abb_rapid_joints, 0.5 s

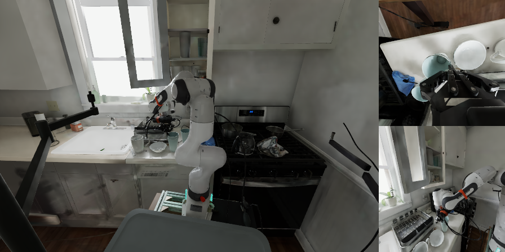R joints 6 3 33 -122 -9 120 44, 425 311 146, 0 -12 -99, -1 99 -12, 3. Camera -655 -66 705, 90 17 -39, 18 -98 0
MoveAbsJ [5.5,2.8,33.4,-122.4,-9.2,120.3,44.5], vmax, fine, tool0;
g_MoveTo 2.8;

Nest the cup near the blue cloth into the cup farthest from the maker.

MoveAbsJ [5.5,2.8,33.3,-122.4,-9.2,120.3,44.5], vmax, fine, tool0;
g_MoveTo 35.1;
